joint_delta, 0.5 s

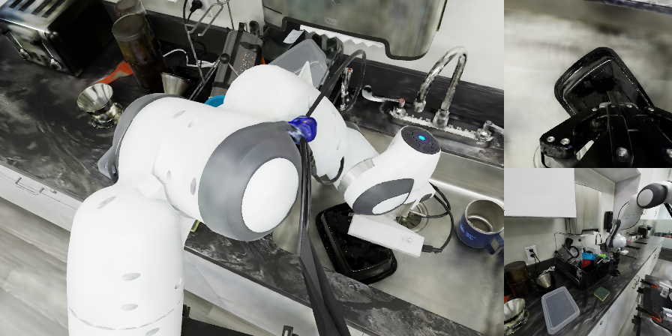R joints -5 38 -24 -120 27 139 -44, 443 -246 115, -17 15 -97, 11 99 14, 3. Camera 50 -221 1046, 48 26 -83, 27 -95 -14

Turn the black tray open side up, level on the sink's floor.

R557464506397517527591514
